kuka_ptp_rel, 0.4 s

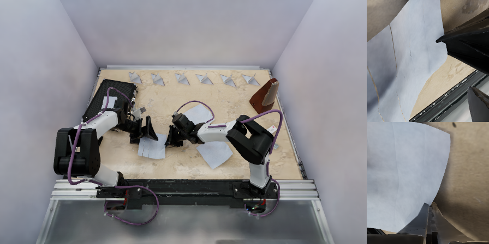R joints 53 114 62 4 -17 57, 215 108 15, 14 67 -73, 9 -74 -67, 0. L joints -2 90 48 -43 40 -6, 223 186 60, 4 -65 -76, 2 -76 65, 87. Camera -106 21 856, 48 0 -88, 0 -100 0

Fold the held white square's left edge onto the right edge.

R: PTP_REL {A1 -0.01, A2 0.02, A3 0.01, A4 0.05, A5 0.03, A6 0.10}
L: PTP_REL {A1 -0.13, A2 -0.01, A3 -0.09, A4 0.08, A5 -0.07, A6 -0.17}
L: GRIP(86.6)
